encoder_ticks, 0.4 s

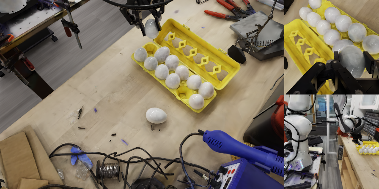R joints 44 19 -24 -129 -94 164 -11, 568 197 115, 63 -16 -76, -68 -59 -43, 46. Camera 843 -155 554, -30 34 -89, 74 67 1
2546,2263,1777,575,982,3919,1922,46

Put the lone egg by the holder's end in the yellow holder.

2356,2294,1882,619,1424,4035,1691,6
